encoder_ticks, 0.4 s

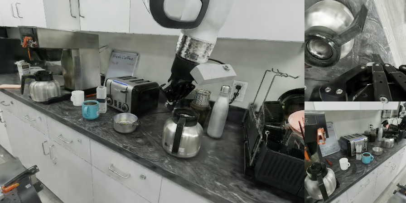R joints -20 7 -13 -111 21 112 -118, 517 -244 221, 11 28 -95, -96 26 -4, 0. Camera 121 -472 396, 74 57 -34, 63 -77 9
1820,2128,1904,785,2291,3323,702,0

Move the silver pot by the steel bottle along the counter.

1699,2382,1901,1095,2372,3083,477,0
